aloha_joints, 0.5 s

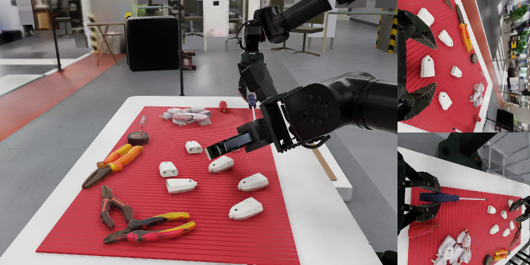R joints -38 -67 62 -56 -28 -30 72, 378 -409 53, 1 64 -77, 100 -2 -1, 26. L joints -22 38 -50 -106 40 30 5, 486 9 50, 60 -58 -54, -70 -72 0, 86. Camera 483 787 395, 6 -93 -36, -100 -6 0
[-0.389, 0.668, -0.865, -1.844, 0.697, 0.529, 0.089, 0.91, -0.669, -1.175, 1.078, -0.982, -0.495, -0.520, 1.259, 0.27]

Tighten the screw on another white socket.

[-0.389, 0.668, -0.865, -1.844, 0.697, 0.529, 0.089, 0.91, -0.672, -1.208, 1.075, -1.038, -0.504, -0.495, 1.257, 0.00]
